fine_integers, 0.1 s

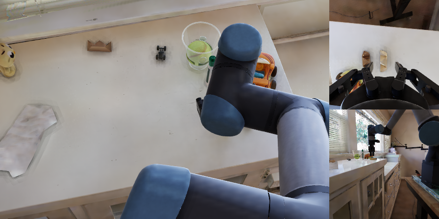R 496 -337 58, 0 -1 -100, 26 97 -1, 60. Camera 162 25 1004, 39 -24 -89, -52 -86 0
49618,-33734,5834,-4081,-31147,98,5971

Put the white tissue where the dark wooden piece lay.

51538,-31739,5928,-4911,-30990,19,5982
